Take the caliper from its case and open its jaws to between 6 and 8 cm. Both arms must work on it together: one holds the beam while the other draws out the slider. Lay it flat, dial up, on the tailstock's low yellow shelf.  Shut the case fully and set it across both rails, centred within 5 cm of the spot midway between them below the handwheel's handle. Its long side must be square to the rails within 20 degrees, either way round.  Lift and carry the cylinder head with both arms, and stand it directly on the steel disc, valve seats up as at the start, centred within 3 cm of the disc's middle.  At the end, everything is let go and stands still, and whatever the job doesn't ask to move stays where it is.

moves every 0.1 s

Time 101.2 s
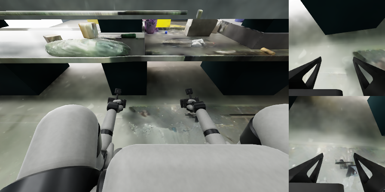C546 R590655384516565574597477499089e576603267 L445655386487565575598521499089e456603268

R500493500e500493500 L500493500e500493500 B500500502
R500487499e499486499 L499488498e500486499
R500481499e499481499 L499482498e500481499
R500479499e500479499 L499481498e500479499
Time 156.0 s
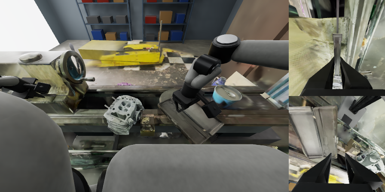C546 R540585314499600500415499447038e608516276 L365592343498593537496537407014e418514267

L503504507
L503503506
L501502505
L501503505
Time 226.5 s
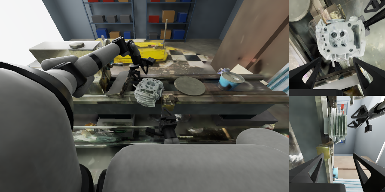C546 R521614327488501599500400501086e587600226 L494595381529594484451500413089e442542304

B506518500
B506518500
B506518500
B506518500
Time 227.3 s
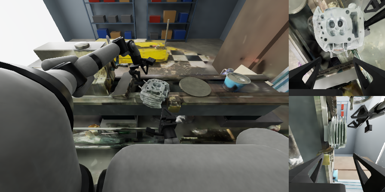C546 R522611323488501599500400501086e588597222 L495592377529594484452500412089e443539300

B505518500
B504513501
B503508500
hold
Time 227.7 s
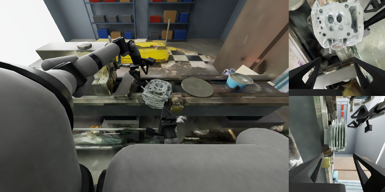C545 R525610328488501599500400501086e591597227 L499592383529594484451500413089e446539306

hold
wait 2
R498499514501501500500 L503509496497501495500
R496498526 L505518492494501491500
R497495523 L501517494495499493500
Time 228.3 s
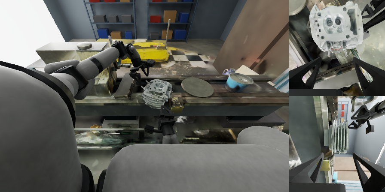C545 R525610334489500599499400500086e588599230 L500596380535591479450500414089e446542306

R498495520 L501515496497499497500e502496500
R497500519 L505510498e504490501
R497500519 L503507499
R499496513 L503501501
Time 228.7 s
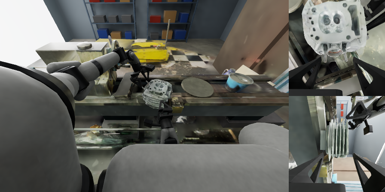C545 R524610341489499599499400499086e586601234 L501601379537590478450499413089e447542306

R499499510e500500511 L503503500
R498501509e500500511 L504505499
R499498510 L504505499e504493501
R499498509 L503506499e505492502
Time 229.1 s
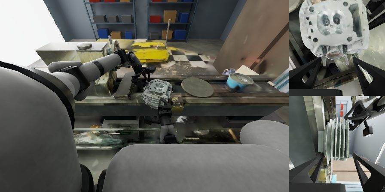C545 R524610344489499599499400499086e586601238 L503604378537590477450499413089e448541307

R499500508 L501502501
R498500508 L502499502
R499499509 L502502500
R500499507 L502502499
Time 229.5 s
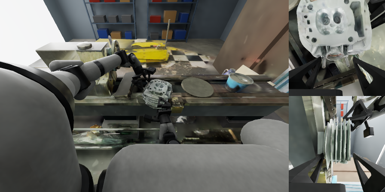C545 R523610347489499599499400499086e585602239 L503605378537590478450500413089e448540307

R499499503500500501460 L501500501500500499460
R499501501499500501460 L500499501500500499460e503494501
R499500501499500501460 L501499500500500500460e503494501
R499497500501500501460 L501499500500500500460
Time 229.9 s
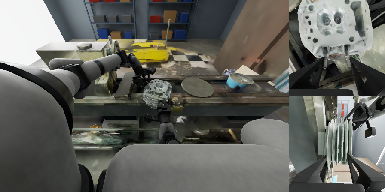C545 R523611347489501599499400500052e585602240 L503605378538590478451500413071e449540307

R500496501501500501460 L501499500500500500460
R500497501501500501460 L501499500500500500460
R499497500
R499497500
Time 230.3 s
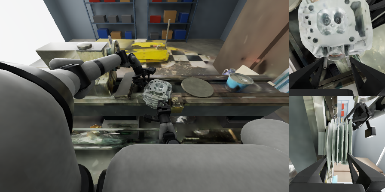C545 R523611347489501599499400500052e585602240 L503605378538590478451500413071e449539307

R500497500
R500497500
R499497501
R500497500
R499497500
R499497500
R500497501
R500498501
R500497500
R499498500
R499498500
R500498501
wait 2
R501485501 L502486500
R502473502 L502473501
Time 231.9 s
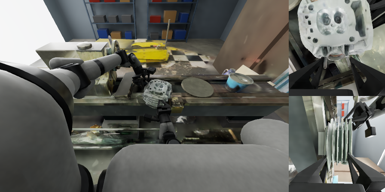C545 R523610347489503599501400503052e586601240 L503605378537590478452499413071e449539307

R505462504501499500490 L503463503
R509456507504500499490 L507455506
R515456517506496498490 L511454513503497497490
R519460524505492498490e537473529 L510457517503492498490e508476501
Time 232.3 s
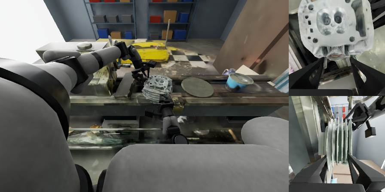C545 R524600350482505598502400505052e592598243 L503595380537590478456496410071e449534307

R519470524505492498490e536472529 L509468516502492498490e509479502
R516477519505495498490 L509475513503495498490
R513482514505497498490 L508480509502496498490
R510484512505497498490 L505482507502497498490
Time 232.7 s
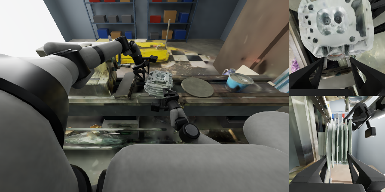C545 R528596355473505596502400506052e601590249 L504591383539591482465497406071e452530308

R510483511505498498490e513484514 L506481507502498498490
R510483511505499498490e513483515 L507480507502498498490
R510482511505499498490 L506480507502498497490
R510483511505499498490 L506481507503498497490
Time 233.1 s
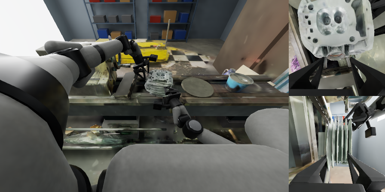C545 R530595358469505595501400506052e604586253 L504591385539591484469496405071e453530308

R510483511506499498490 L506481508503498497490e506487500
R509483509506500499490 L506481507503499498490e506487500
R508484507506501499490e505492507 L506480506503501498490
R507484506505502498490e504492507 L505482505503501498490
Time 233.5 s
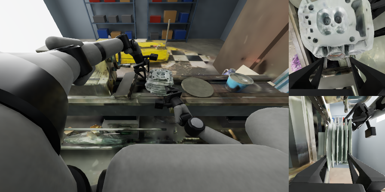C545 R531595359468505594501400505052e606585254 L505590385540591485471497404071e454528308

R506485505505502498490 L504483504502501498490
R506485505505502498490 L504483504502501498490
R506485505505501498490 L504483504502501498490
R505487504504501499490 L504485504502501498490
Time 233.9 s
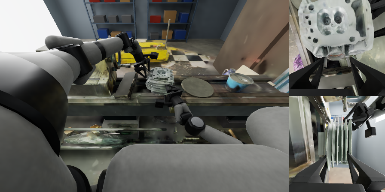C545 R532593360468503595501400503052e606584255 L506587387541590486470499405071e454527308

R503492502503501499490 L502490502
R501497500 L499497499
L498499499
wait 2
L498500499
B501496500
B503491501
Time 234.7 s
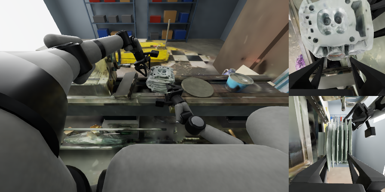C545 R532591360469501595500400501052e607584255 L506586387542590487470500405071e455527308

B504487500
B505483500
B505482500
B505482500
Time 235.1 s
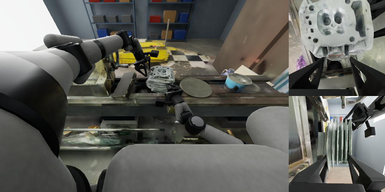C546 R532592359468501595500400501052e607584254 L506586385542590487470500404071e455527306

B505482500
B505482500
B505482500
B505481500
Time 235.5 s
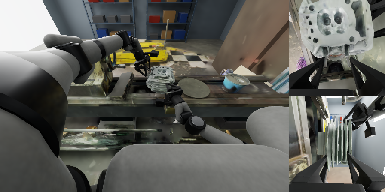C546 R531592359469501595500400501052e606584254 L505586385542590487470500405071e454527306

B505481500
B506481500
B506482500
B506482500
